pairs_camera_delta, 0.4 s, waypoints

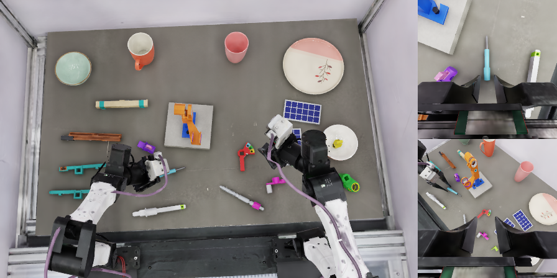R 159 11 1231, -63 -43 64, 68 -71 19, 43. L -176 119 1439, 67 -3 74, 31 92 -24, 34. Camera 1441, 0 -26 -97

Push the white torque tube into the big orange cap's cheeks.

R: position x=+0 y=+0 z=+0 rotation rx=+0.0 ry=+0.0 rz=-0.1 grip=+1 | L: position x=-13 y=+4 z=-15 rotation rx=+0.5 ry=+0.2 rz=+0.3 grip=+1
